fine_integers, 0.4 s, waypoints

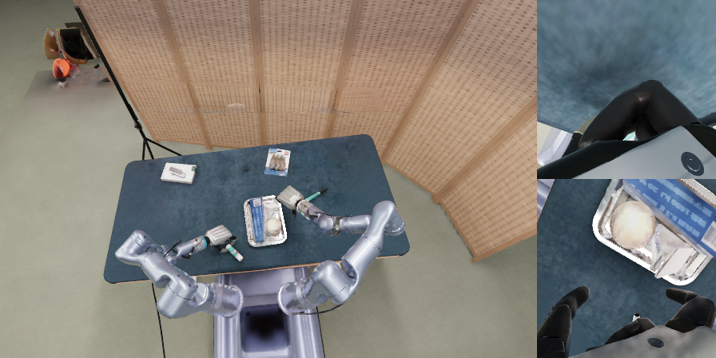R 391 -129 168, -2 1 -100, 80 59 -1, 83, tips 15 81 130, 7 147 142, -6 83 88, -24 75 84, -40 78 72. L 279 149 11, -29 -30 -91, 71 -70 0, 22, tips -17 95 112, -5 116 141, 6 79 94, 21 77 76, 36 81 62. Camera -162 -35 1337, 52 -1 -85, -5 -100 -2
39075,-12910,16763,-14055,-27877,-44,8254,1468,8080,12969,748,14666,14224,-553,8324,8816,-2431,7511,8356,-4007,7760,7201,27884,14898,1120,26920,11213,-5904,2194,-1703,9465,11250,-529,11626,14131,578,7877,9394,2121,7713,7568,3559,8122,6190

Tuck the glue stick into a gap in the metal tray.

41123,-16217,17796,-14105,-27943,-11,8901,1468,8113,12943,743,14635,14228,-553,8323,8816,-2431,7511,8355,-4007,7760,7201,27842,14890,3051,26896,11250,-5929,1134,-1703,9464,11251,-529,11622,14129,577,7877,9391,2121,7713,7568,3559,8122,6190
